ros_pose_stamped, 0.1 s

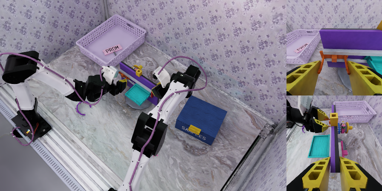R 445 -89 177, 0 78 -62, 100 0 0, 18. L 400 102 130, 96 5 -28, 5 -100 1, 58. Camera -68 -481 1057, 42 38 -82, 67 -74 -1
right_pose: {position: {x: 0.4447, y: -0.0893, z: 0.1766}, orientation: {x: -0.637, y: -0.636, z: -0.308, w: 0.308}}
right_gripper: {position: 0.0179}
left_pose: {position: {x: 0.3998, y: 0.1019, z: 0.1297}, orientation: {x: -0.800, y: -0.022, z: -0.599, w: 0.013}}
left_gripper: {position: 0.0580}

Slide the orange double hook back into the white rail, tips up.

right_pose: {position: {x: 0.4420, y: -0.0894, z: 0.1765}, orientation: {x: -0.638, y: -0.635, z: -0.305, w: 0.310}}
right_gripper: {position: 0.0177}
left_pose: {position: {x: 0.3993, y: 0.1007, z: 0.1298}, orientation: {x: -0.800, y: -0.019, z: -0.599, w: 0.010}}
left_gripper: {position: 0.0733}
